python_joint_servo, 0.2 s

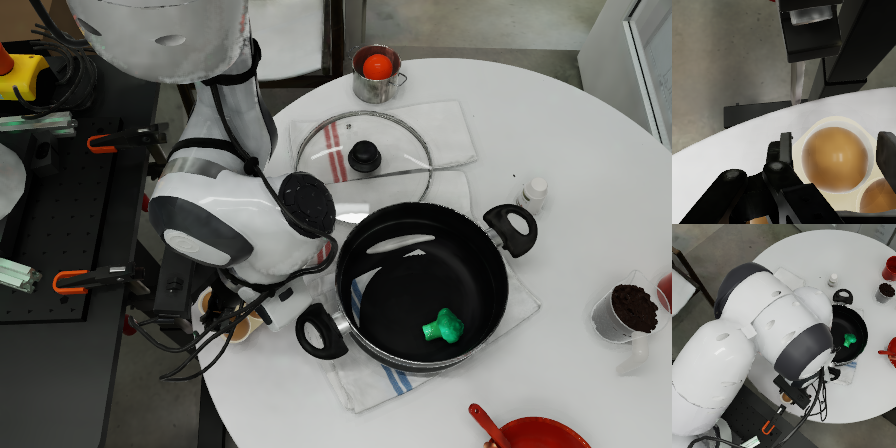R joints -6 49 -7 -137 3 157 -11, 262 -97 54, -51 4 -86, 8 100 0, 54. Camera 451 -351 765, 0 46 -89, 100 -6 -2
arm.servo_j([-0.106, 0.862, -0.127, -2.393, 0.056, 2.741, -0.187])
arm.gripper.move(0.054)

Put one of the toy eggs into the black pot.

arm.servo_j([-0.126, 0.888, -0.111, -2.374, 0.061, 2.755, -0.189])
